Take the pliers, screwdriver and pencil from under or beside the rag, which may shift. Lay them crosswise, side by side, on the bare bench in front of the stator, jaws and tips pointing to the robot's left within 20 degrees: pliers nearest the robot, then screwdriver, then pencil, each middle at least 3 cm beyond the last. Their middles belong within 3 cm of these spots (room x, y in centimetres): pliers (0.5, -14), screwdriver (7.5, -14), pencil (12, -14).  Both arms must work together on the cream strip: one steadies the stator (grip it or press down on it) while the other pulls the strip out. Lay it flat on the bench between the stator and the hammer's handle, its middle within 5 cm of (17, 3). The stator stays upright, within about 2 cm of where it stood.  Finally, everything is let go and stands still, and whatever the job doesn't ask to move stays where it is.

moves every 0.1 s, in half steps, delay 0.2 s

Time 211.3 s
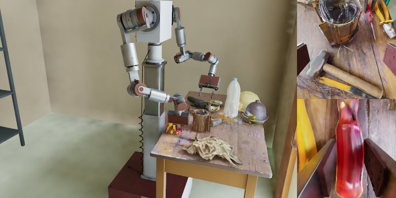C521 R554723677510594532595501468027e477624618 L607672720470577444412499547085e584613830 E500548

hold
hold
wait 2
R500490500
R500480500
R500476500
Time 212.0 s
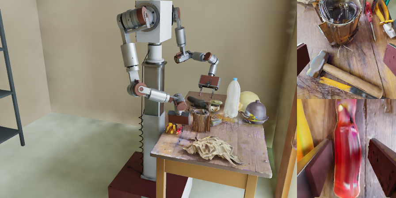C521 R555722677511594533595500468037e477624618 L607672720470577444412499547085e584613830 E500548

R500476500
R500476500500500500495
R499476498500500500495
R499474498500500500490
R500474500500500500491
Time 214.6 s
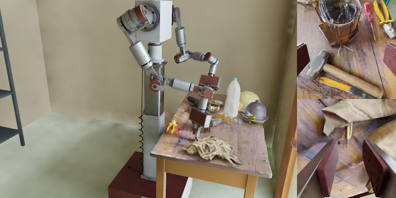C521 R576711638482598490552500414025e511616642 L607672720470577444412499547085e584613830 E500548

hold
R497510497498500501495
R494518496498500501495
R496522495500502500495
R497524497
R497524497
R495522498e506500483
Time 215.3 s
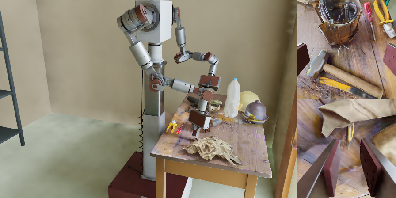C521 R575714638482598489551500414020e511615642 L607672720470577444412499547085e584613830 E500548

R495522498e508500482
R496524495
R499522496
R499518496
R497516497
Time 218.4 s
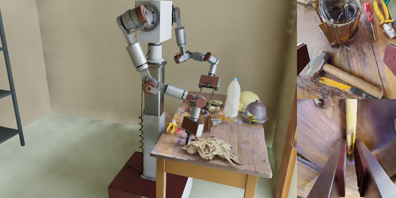C521 R562723629480597488551500414007e500620633 L607672720470577444412499547085e584613830 E500548

R476500485
R476500485
R474502486
R476502485
R476500485
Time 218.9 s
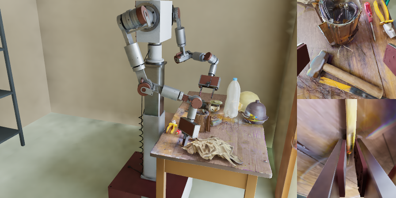C521 R556723626480597488551500414007e494622632 L607672720470577444412499547085e584613830 E500548

R476500485
R476500485
R474500486
R476500487
R485502493
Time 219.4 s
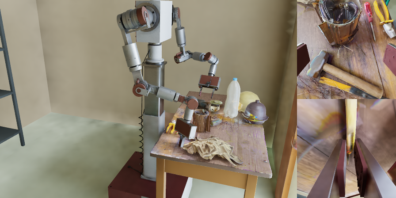C521 R550723622480597488551500414007e487623629 L607672720470577444412499547085e584613830 E500548

R487498492
R486496490
R484498491
R487488494
R490478495
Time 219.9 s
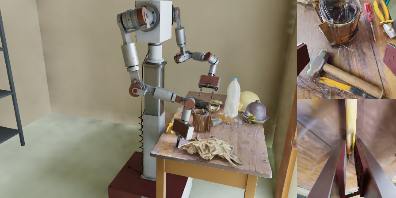C521 R545722619480597488551500414007e483623628 L607672720470577444412499547085e584613830 E500548

R493476498
R493474498
R493474498
R496474499
R497486499
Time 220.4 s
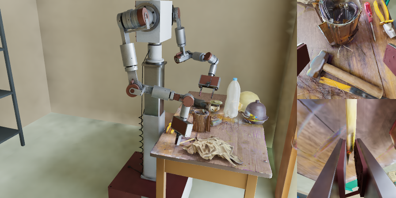C521 R543717618480597488551500414007e479624627 L607672720470577444412499547085e584613830 E500548

hold
hold
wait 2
R500500506499502498500e497500503
R504500518500510494500e493500511
R509502531500518489500e489500521
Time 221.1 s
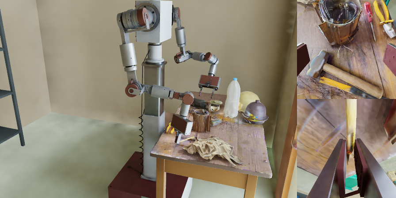C521 R543714618480597488551500414007e478624628 L607672720470577444412499547085e584613830 E500548

R514502546500528487500e486498531
R517500560500536483500e481498541
R521496569503540480500e474496546
R518492574505546479500e472494551
R521488575505550479500e470492553
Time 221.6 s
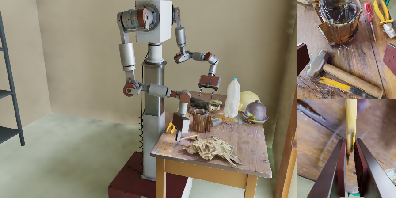C521 R545714627488599491531495405007e474623633 L607672720470577444412499547085e584613830 E500548

R521484575507552478500e469488556
R522480573509554478500e469486554
R520478567510552481500e472486551
R519478559511546483500e477486549
R518478549512542485500e479486542
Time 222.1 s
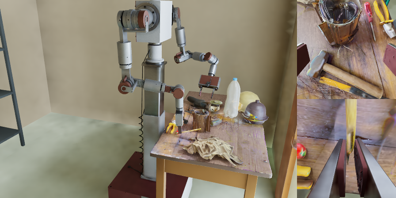C521 R552710647507600498477500403007e466621648 L607672720470577444412499547085e584613830 E500548

R512480540509536488500e483488534
R510484528507526491500e488490526
R506492517505514496500e495494515
R502498506502506499500e500498506
hold
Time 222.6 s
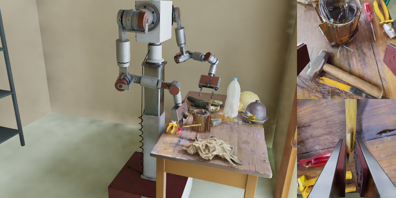C521 R556706658518598502448511415007e461618657 L607672720470577444412499547085e584613830 E500548

hold
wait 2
R501500504500502500500e499498503
R505504509503510497500e498498507
R511510519506518494500e498496511
R515516531508526493500e498492518
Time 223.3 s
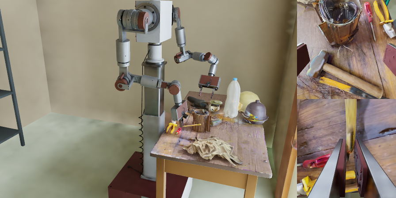C521 R556705658519598502446512417007e461617657 L607672720470577444412499547085e584613830 E500548

R519520540511534490500e498490524
R521520548515538488500e498488529
R522520554517542488500e499486532
R524518559519546487500e500484534
R521516565521546488500e500484534
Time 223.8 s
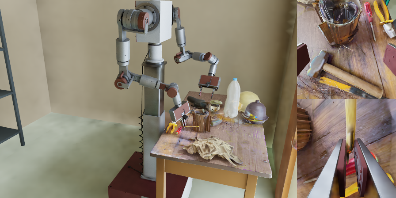C521 R561710667528596505427524436007e460615662 L607672720470577444412499547085e584613830 E500548

R522514566525548487500e500484534
R520510567525548487500e498482535
R516506567526546489500e499482532
R513502565526542489500e498482530
R511500560524536489500e499482528
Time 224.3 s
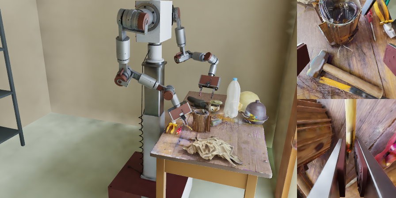C521 R567714683542590508412543481007e460611671 L607672720470577444412499547085e584613830 E500548

R508498552523532492500e501484525
R507496542519526493500e500488519
R505496530513518495500e500492513
R502498518508512497500e501494508
R501498508e501498504
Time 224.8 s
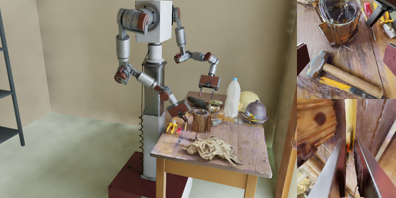C521 R570714698553584511417550523007e460607678 L607672720470577444412499547085e584613830 E500548

hold
hold
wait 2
R504510499 L500498500500500500493
R506522498 L500500500500500500493
R508524497e514522467 L500500500500500500490
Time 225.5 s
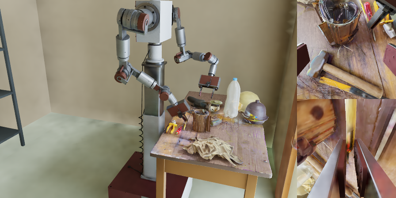C521 R570714700554583511418550527007e460607679 L607672720470577444412499547083e584613830 E500548

R509524495e514526463 L500498500499500498492
R507524491 L500500500500500500490
R507518495 L500500500500500500492
R506514498 L500500500500500500490
R506514498e511514477 L500500500500500500492
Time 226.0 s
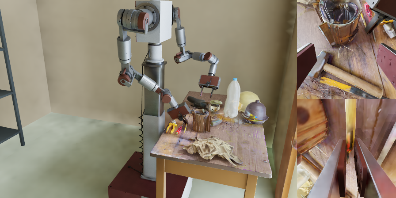C521 R571720700554583511418550527007e464610674 L607672720470577444412499547067e584613830 E500548

R504508499502498499514e505512479 L500500500500500500490
R503502497500496500507 L500500500500500500492
hold
hold
hold
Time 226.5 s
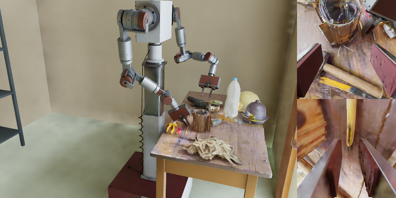C521 R573722700555583512418550526016e466612671 L607672720470577444412499547053e584613830 E500548

hold
hold
R496492501 L500500500500500500493
R494484502 L500500500500500500493
R494486502
R494488502e488506485 L500500500500500500492
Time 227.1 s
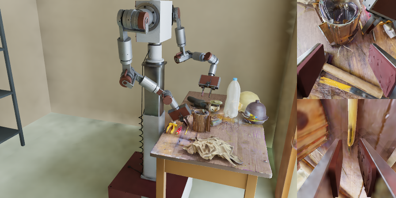C521 R573721699555583512418550527015e465612671 L607672720470577444412499547048e584613830 E500548

R494486502e487508481 L500500500500500500492
R495488498
R496490501
R494486502500500500495 L499488498500500500493
R492480503500500500495e484504486 L498478494500500500493
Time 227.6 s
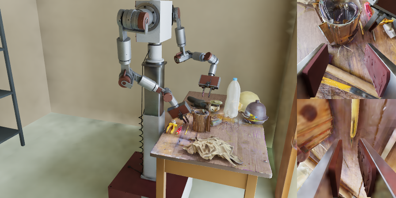C521 R572717700555583512418550527015e462613669 L607672720470577444412499547040e584613830 E500548

R491478503500500500495e483506483 L497474492500500500490
R492478501498500501495 L498474494500500500492
R496486499500500500495 L499484496
R496498501500500500495e497504492 L499496498
hold
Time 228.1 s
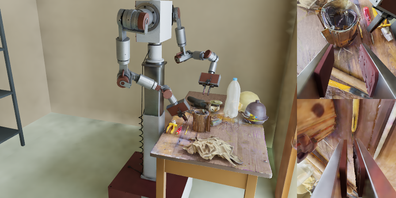C521 R570712701554583512418550527003e458613668 L607667719470577444412499547028e585613830 E500548

hold
hold
R502500499500500500508
R499500498e501502497
R496504489504504505500e500502494
R490508478510508511500e501504491
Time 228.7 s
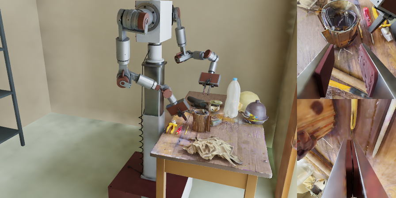C521 R569712701554583512418550528000e458613667 L607667718470577444412499547027e585613830 E500548

R489510470514512514500e502506487
R488508466519516517500e504508482
R488502466524516519500e503508480
R488494468530514517500e504510477
R496482472533514516500e503510473
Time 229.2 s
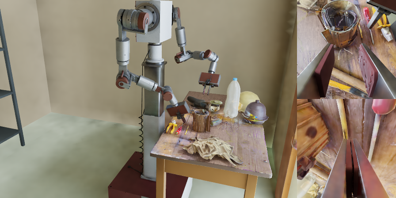C521 R566714695545587518416535541000e458614664 L607667718470577444412499547027e585613830 E500548

R502468476536514512500e505510473
R511452479538510505500e503510473
R516442479539508501500e503508473
R523430477540506498500e505508473
R525420476536504493500e505508473
